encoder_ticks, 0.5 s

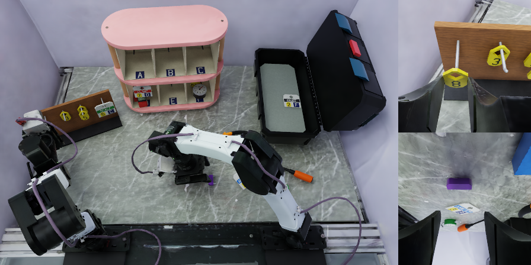R joints 60 126 100 -79 8 -31, 204 -34 58, 1 -27 -96, 100 3 0, 52. L joints 34 74 20 41 10 1, 326 488 139, 90 39 -18, 40 -92 2, 27. Camera -185 13 961, 52 -3 -85, -2 -100 2
2725,3479,3184,1150,2139,1696,52,2434,2885,2272,2512,2165,2061,27

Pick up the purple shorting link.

2725,3480,3184,1150,2139,1696,52,2428,2949,2308,2548,2165,2063,0
